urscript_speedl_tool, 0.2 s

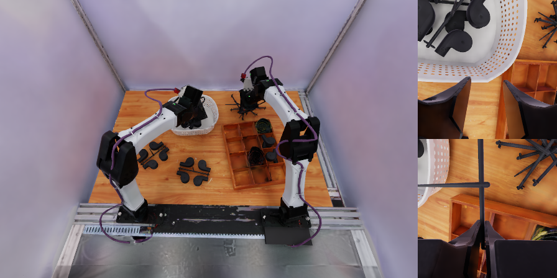R 150 719 586, -36 85 39, 92 26 29, 5. L -54 688 528, 15 72 68, 91 -37 20, 39. Camera 853, -2 86 51, 100 2 0

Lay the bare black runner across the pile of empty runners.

speedl(in_tool([0.052, 0.094, 0.031, -0.28, 0.06, 0.00]), a=5) # right
rq_move(255) # right
speedl(in_tool([0.034, 0.003, 0.042, 0.25, -0.02, 0.11]), a=5) # left
rq_move(140) # left
